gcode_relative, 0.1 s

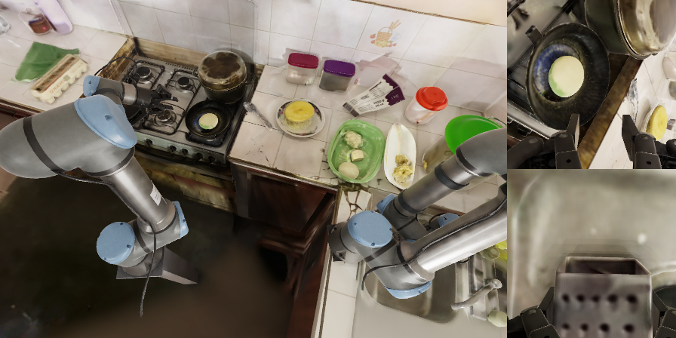R 5 -664 28, 0 0 -100, -99 17 0, 75. L 580 282 307, 32 -67 -67, 29 -60 74, 41. Camera -186 -11 1160, 46 -3 -89, -6 -100 1

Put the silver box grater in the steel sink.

T1 G91 G1 X0.0 Y0.0 Z0.0 A0.0 B0.0 C0.0 S87.6
T2 G91 G1 X0.0 Y0.0 Z0.0 A0.0 B0.0 C0.0 S40.9
